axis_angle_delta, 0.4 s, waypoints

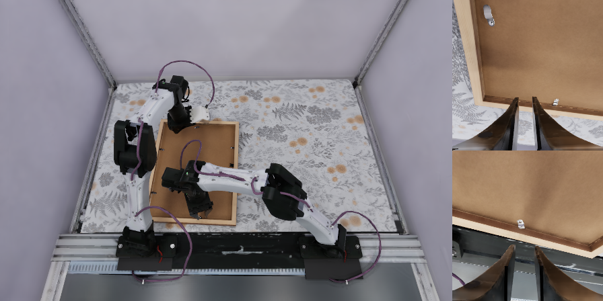R 102 124 51, -1 3 -100, 32 -95 -4, 22. L 437 232 70, 8 -12 -99, -99 -12 -6, 14. Camera -158 19 959, 49 2 -87, 1 -100 -2

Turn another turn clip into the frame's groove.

right position: 0.8 0.7 -0.7; rotation: 0.24 -0.07 -0.97 7.0; gripper: 2.1
